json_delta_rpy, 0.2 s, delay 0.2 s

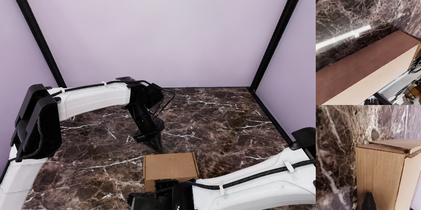R 138 -10 32, 68 13 -72, 72 4 69, 0. L 248 2 88, -40 -43 -81, -9 -86 50, 0. Camera -87 1 580, 76 0 -65, 0 -100 -1

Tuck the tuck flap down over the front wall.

{"right": {"grip": 0.01}, "left": {"position": {"x": 0.4, "y": -0.3, "z": -10.4}, "rotation": {"roll": 0.2, "pitch": 0.2, "yaw": -0.1}}}
